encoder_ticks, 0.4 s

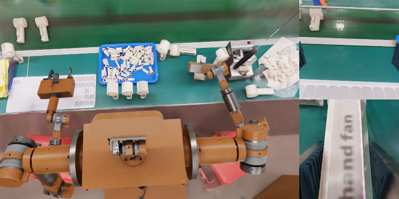R joints 119 -64 -114 -93 17 80 32, 525 -365 24, 56 -9 -82, -16 -99 -1, 35. L joints -66 -89 103 -130 22 38 -19, 468 392 145, 94 1 -35, 2 -100 3, 88. Camera -49 -39 1253, 29 -2 -96, -5 -100 0
3400,1319,752,993,2240,2953,2414,35,1301,1034,3219,567,2294,2483,1833,88

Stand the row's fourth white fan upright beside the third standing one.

3400,1320,755,980,2240,2968,2419,26,1304,1032,3219,569,2296,2478,1833,88
